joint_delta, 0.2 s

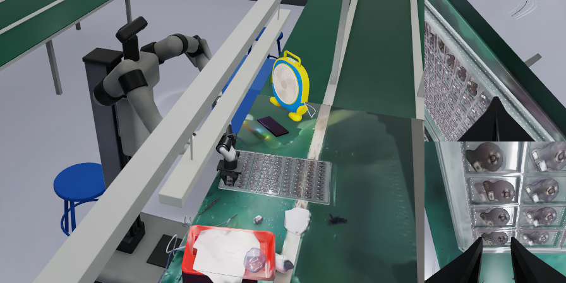R joints -42 14 -78 -88 -16 61 -55, 385 14 22, -1 0 -100, 100 10 -1, 30. L joints -27 72 -70 -101 -55 -11 2, 328 212 21, 39 -51 -77, -46 61 -64, 0. Camera 825 -1459 1285, -27 78 -56, 94 33 0

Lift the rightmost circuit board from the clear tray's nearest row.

R506498500505498497503502 L501499497497501509492500
